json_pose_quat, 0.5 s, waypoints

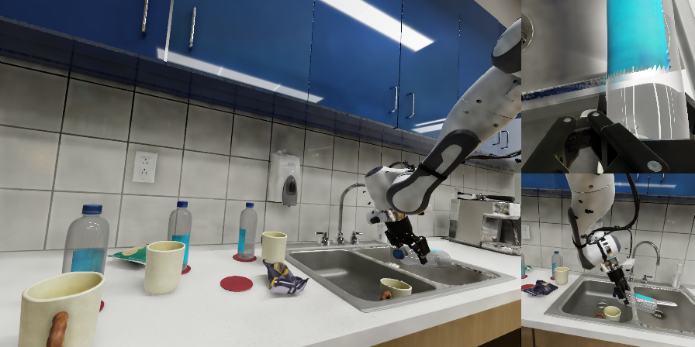R 498 -378 65, -11 -51 -85, -98 19 2, 67. Camera 32 441 271, 91 -40 6, -40 -91 8
{"arm": {"position": [0.498, -0.378, 0.065], "rotation": [0.216, 0.614, -0.740, 0.169], "gripper": 0.067}}

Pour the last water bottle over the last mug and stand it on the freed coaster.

{"arm": {"position": [0.500, -0.372, 0.036], "rotation": [0.318, 0.584, -0.699, 0.263], "gripper": 0.028}}
